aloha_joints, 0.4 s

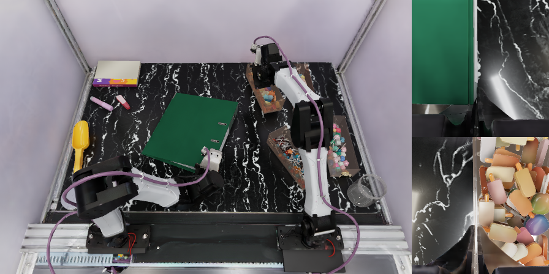R joints 11 140 123 -34 -3 -2, 587 -176 76, 61 19 -77, 26 -96 -3, 2. L joints -69 96 35 15 -37 -33, 209 12 24, 76 -30 -58, -36 -93 0, 2. Camera -176 9 949, 51 2 -86, 1 -100 -2
[-1.213, 1.681, 0.605, 0.260, -0.644, -0.572, 0.03, 0.199, 2.444, 2.140, -0.585, -0.056, -0.036, 0.02]

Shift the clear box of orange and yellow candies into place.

[-1.189, 1.617, 0.684, 0.066, -0.610, -0.571, 0.00, 0.169, 2.446, 2.125, -0.557, 0.093, 0.107, 0.00]
